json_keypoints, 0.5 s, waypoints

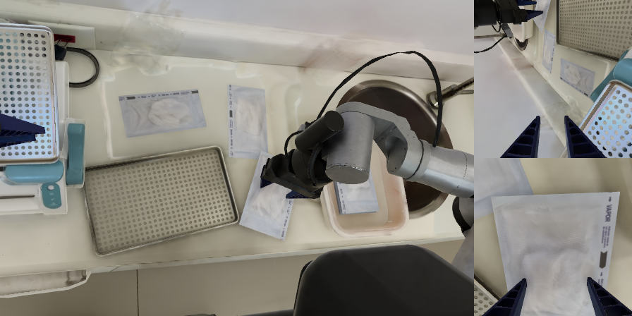R 307 -175 43, 0 0 -100, -38 -92 0, 62. L 352 287 243, 15 -85 -51, -9 50 -86, 27. Camera 142 222 852, 26 -35 -90, -9 -94 34
{"right": {"points": [306.3, -175.2, 162.6, 322.4, -137.0, 42.8, 290.8, -213.0, 42.5]}, "left": {"points": [334.0, 389.0, 303.5, 350.0, 298.9, 222.4, 354.3, 275.5, 262.9]}}

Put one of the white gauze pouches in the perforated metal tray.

{"right": {"points": [305.7, -95.6, 196.4, 298.9, -75.6, 76.5, 313.1, -114.6, 76.4]}, "left": {"points": [333.9, 389.0, 303.3, 349.9, 299.1, 221.8, 354.2, 275.2, 263.1]}}
